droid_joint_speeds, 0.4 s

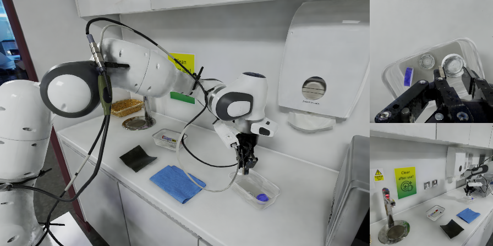R joints -10 25 -15 -91 8 116 8, 620 -266 100, 1 -1 -100, 59 81 0, 30. Camera 46 -538 574, 65 63 -43, 69 -72 -2

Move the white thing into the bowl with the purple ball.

[0.00, 0.08, 0.01, -0.08, 0.04, 0.15, 0.01, 1.00]
